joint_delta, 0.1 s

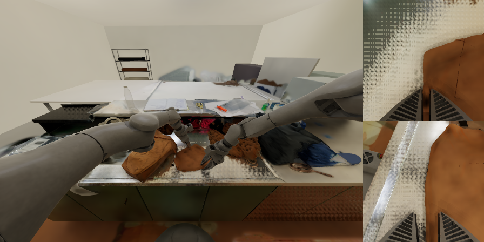R joints 59 -42 -154 -99 45 5 26, 472 -126 28, 1 43 -90, 96 26 14, 29. L joints -25 -6 106 -19 -58 36 -45, 663 -42 22, 15 -35 -92, -88 -48 4, 8. Base. Camera 63 24 661, 84 0 -54, -1 -100 0

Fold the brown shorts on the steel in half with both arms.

R498500500503500500500500 L500500500500500500500492 B500500500
